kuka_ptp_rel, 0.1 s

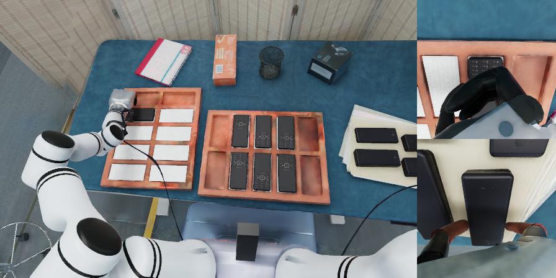R joints 31 -82 -5 -46 -58 41 -25, 426 -572 37, 1 -26 -97, 100 2 0, 55, tips -6 85 130, -14 134 147, -18 83 83, -33 84 73, -48 86 62. L joints -44 -87 -12 -52 26 30 41, 513 441 46, 1 -4 -100, 100 3 1, 66, tips 12 82 131, 27 138 147, 33 80 94, 46 78 77, 62 74 66. Camera 3 2 889, 43 15 -89, 9 -99 -12

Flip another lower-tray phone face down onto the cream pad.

R: PTP_REL {A1 0.06, A2 -0.03, A3 -0.09, A4 0.16, A5 -0.16, A6 -0.07, A7 0.39}
R: GRIP(73.7)
L: PTP_REL {A1 0.07, A2 -0.69, A3 -0.16, A4 0.73, A5 0.50, A6 0.05, A7 -0.26}
L: GRIP(64.5)
